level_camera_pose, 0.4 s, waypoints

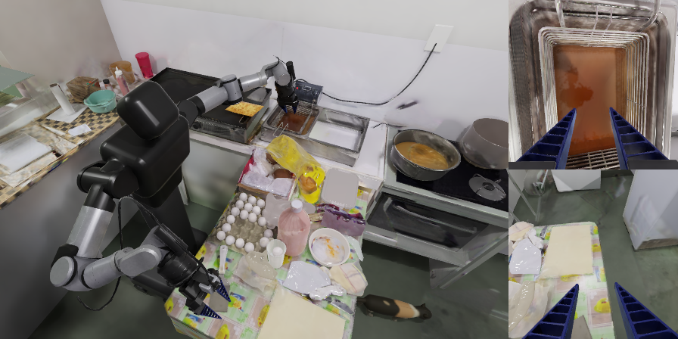R -90 857 241, 70 61 -37, -46 0 -89, 51. L 213 870 1296, 31 92 22, 88 -20 -42, 49. Camera 1108, 0 72 69, 100 0 0
R477714310570561463454500411051 L553718574531592522588480458049

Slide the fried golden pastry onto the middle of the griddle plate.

R477714310570561463454500411050 L554708574535591520587476457050
